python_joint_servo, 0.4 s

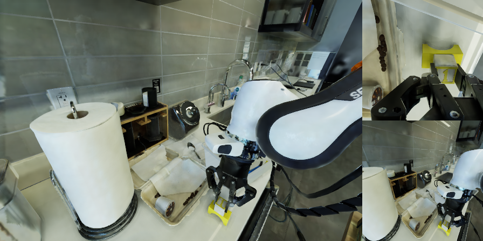R joints 44 -4 -14 -148 22 146 -94, 371 262 57, -7 24 -97, -96 -29 0, 29. Camera 235 512 453, 72 -52 -46, -58 -82 3
arm.servo_j([0.774, -0.077, -0.239, -2.585, 0.380, 2.542, -1.646])
arm.gripper.move(0.029)

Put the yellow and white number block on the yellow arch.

arm.servo_j([0.778, -0.077, -0.244, -2.585, 0.381, 2.542, -1.647])
arm.gripper.move(0.046)
